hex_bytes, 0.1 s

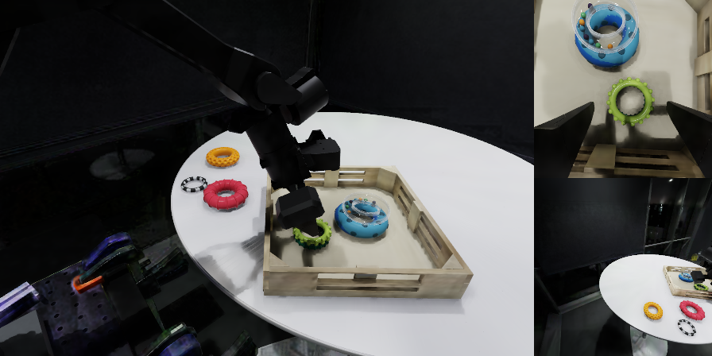R 68 311 393, 42 91 0, 5 -2 -100, 83. Camera 367, 0 52 85, 100 1 0

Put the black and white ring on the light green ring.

7FD78D75F81F7C873F080
